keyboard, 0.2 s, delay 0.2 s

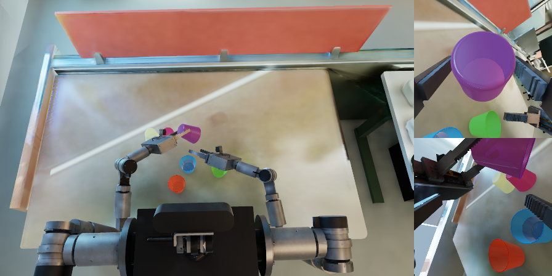R -28 1138 411, -85 31 43, 46 82 33, 92. L -94 1143 507, 73 33 60, 59 -74 -31, 63. Camera 1367, 1 92 38, 100 -1 0

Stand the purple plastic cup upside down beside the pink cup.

R> a18 f17 s20 i5 q5 l8 L> a1 f22 w13 i2 e1 j11 x11
